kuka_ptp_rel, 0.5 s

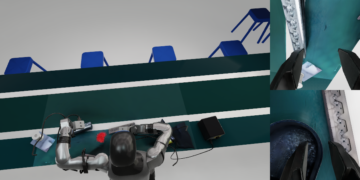R joints -71 -43 80 -19 49 38 7, 222 26 23, 12 58 -81, 99 1 15, 29. L joints -97 105 -88 3 -8 15 -84, 220 349 147, -2 9 -100, -97 -23 0, 51. Camera -98 -43 1153, 51 -3 -86, -9 -100 -2

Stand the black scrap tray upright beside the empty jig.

R: PTP_REL {A1 -1.64, A2 -3.24, A3 -1.67, A4 -3.84, A5 2.79, A6 1.84, A7 0.34}
R: GRIP(30.4)
L: GRIP(51.8)
